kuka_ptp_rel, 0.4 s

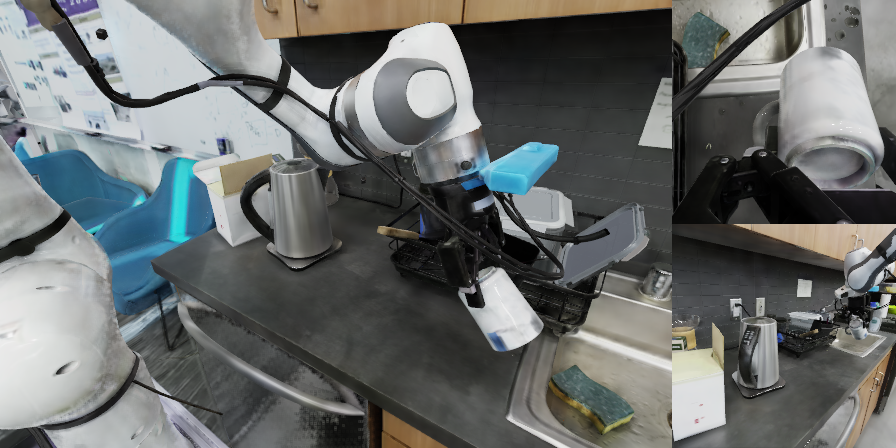R joints -25 -11 -11 -138 -31 134 -99, 371 -352 177, -7 -38 -92, -99 12 3, 72. Camera -56 -413 500, 71 52 -47, 56 -82 -6

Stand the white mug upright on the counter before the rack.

PTP_REL {A1 -0.28, A2 -1.59, A3 6.83, A4 -8.18, A5 -18.04, A6 2.08, A7 20.22}
GRIP(32.0)
